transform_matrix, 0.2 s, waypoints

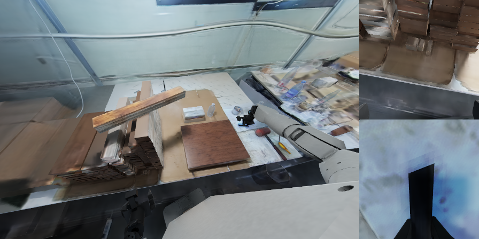R 427 -772 31, -1 0 -100, 86 -51 0, 17. L 275 202 181, 70 -6 -71, -9 -100 0, 89. Base. Head -25 52. Camera 179 26 825, 57 -26 -78, -42 -91 0
right matrix: 0.506 0.862 -0.005 0.427 0.862 -0.506 -0.002 -0.772 -0.004 -0.004 -1.000 0.031; gripper: 0.017
left matrix: 0.706 -0.087 0.703 0.275 -0.060 -0.996 -0.064 0.202 0.706 0.003 -0.708 0.181; gripper: 0.089
base: 0.000 0.000 0.000
head: -0.434 0.901

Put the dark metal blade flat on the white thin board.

right matrix: 0.505 0.863 -0.005 0.428 0.863 -0.505 -0.002 -0.774 -0.005 -0.003 -1.000 0.029; gripper: 0.000
left matrix: 0.702 -0.090 0.706 0.275 -0.058 -0.996 -0.069 0.203 0.709 0.008 -0.705 0.182
head: -0.434 0.893
